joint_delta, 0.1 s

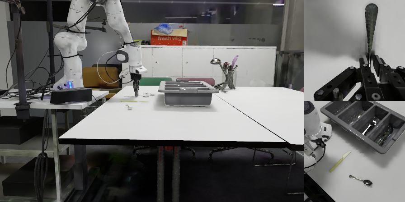R joints -11 18 23 -151 36 169 -24, 403 96 19, 0 23 -97, 0 97 23, 16. Camera 607 -1456 266, -6 98 -18, 100 6 0

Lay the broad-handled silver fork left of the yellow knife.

R498495500497501497499510
